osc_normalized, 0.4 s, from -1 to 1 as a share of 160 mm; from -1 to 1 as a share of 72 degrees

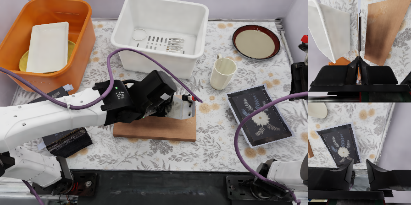R 251 -414 169, 41 1 -91, 9 -100 3, 39. L 229 33 172, 55 -33 -76, -81 1 -59, 2. Camera -118 8 775, 48 2 -88, 3 -100 -1

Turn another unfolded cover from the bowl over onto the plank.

[0.000, 0.000, 0.000, -0.001, -0.002, 0.000, 0.13, -0.012, 0.025, -0.039, 0.010, 0.007, 0.002, 1.00]
